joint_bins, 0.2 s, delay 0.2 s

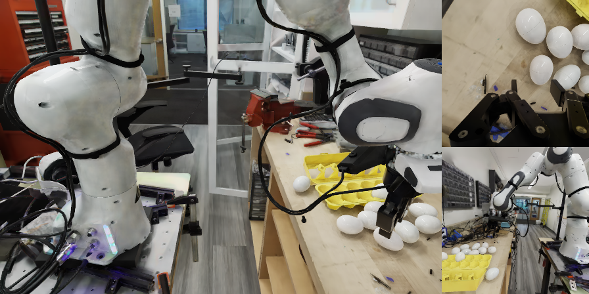R joints -17 22 11 -125 9 155 36, 599 -48 90, 16 10 -98, 76 62 19, 53. Camera 217 -472 489, 3 89 -45, 100 -2 2

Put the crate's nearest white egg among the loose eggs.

129 132 125 132 118 123 123 153
